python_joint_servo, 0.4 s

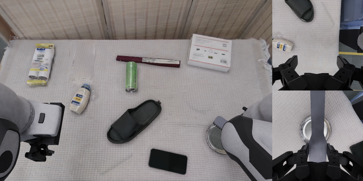R joints -13 -19 -1 -158 -2 140 72, 368 -344 169, 1 -2 -100, -77 63 -2, 37. L joints -1 -41 1 -154 0 112 46, 327 250 300, -1 -2 -100, -100 1 1, 85. Camera 226 -1 861, 40 1 -92, 0 -100 -1
right.servo_j([-0.230, -0.325, -0.013, -2.762, -0.032, 2.452, 1.253])
right.gripper.move(0.037)
left.servo_j([-0.014, -0.714, 0.020, -2.681, -0.007, 1.958, 0.797])
left.gripper.move(0.085)

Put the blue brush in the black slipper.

right.servo_j([-0.107, -0.328, 0.023, -2.712, -0.002, 2.386, 1.123])
right.gripper.move(0.000)
